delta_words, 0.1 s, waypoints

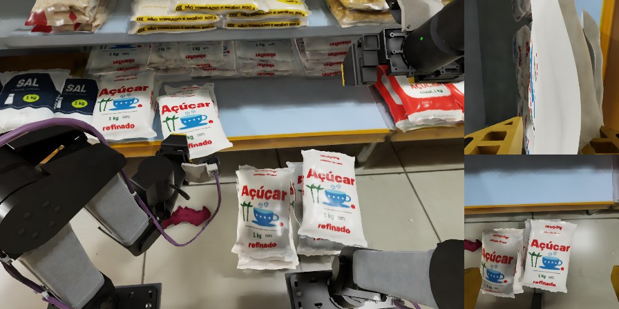R 242 294 338, -4 89 46, 100 1 6, 93. L -108 519 366, 16 20 97, 6 97 -21, 27. Camera 603, 1 84 54, 100 -1 0

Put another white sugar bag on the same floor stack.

R right 0 L right 52 up 78 near 20 tipaway 6 ccw 1 tipright 4 close 27
